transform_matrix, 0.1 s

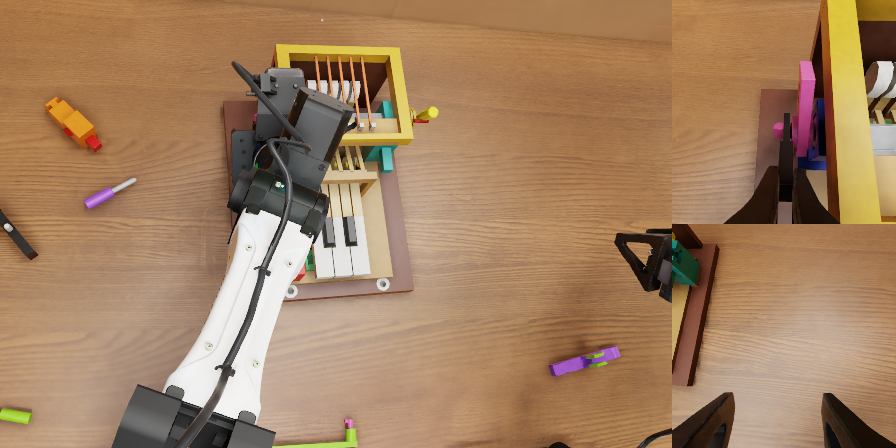R 296 -331 253, 59 22 -77, 15 -98 -16, 50. L 458 115 163, 67 5 -74, 6 -100 -1, 8. Camera 140 206 860, 27 -23 -93, -6 -97 23
right matrix: 0.790 0.148 0.594 0.296 0.021 -0.976 0.216 -0.331 0.612 -0.158 -0.775 0.253; gripper: 0.050
left matrix: 0.740 0.062 0.670 0.458 0.039 -0.998 0.049 0.115 0.672 -0.010 -0.741 0.163; gripper: 0.008

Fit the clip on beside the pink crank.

right matrix: 0.791 0.147 0.594 0.295 0.021 -0.977 0.214 -0.331 0.612 -0.156 -0.775 0.253
left matrix: 0.739 0.061 0.671 0.464 0.033 -0.998 0.054 0.118 0.672 -0.018 -0.740 0.158; gripper: 0.000
